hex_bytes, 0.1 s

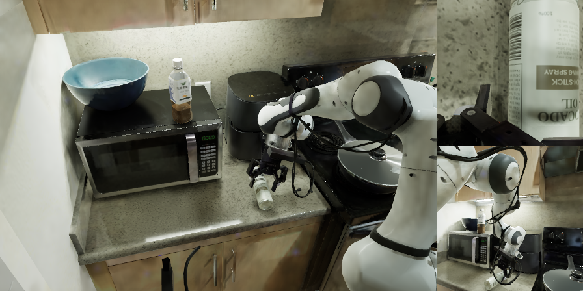R 164 785 792, -26 87 -41, -94 -33 -10, 88. Camera 770, 0 59 81, 100 0 0

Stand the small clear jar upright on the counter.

8018027FC800800800000
